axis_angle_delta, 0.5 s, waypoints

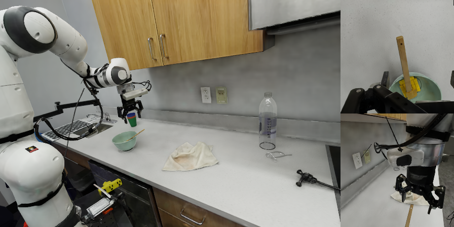R 423 341 224, -2 -1 -100, -99 -15 2, 88. Camera 137 -555 541, 49 81 -32, 81 -56 -17

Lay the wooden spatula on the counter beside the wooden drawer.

position: 1.9 3.5 -2.2; rotation: 0.03 -0.05 1.00 9.8
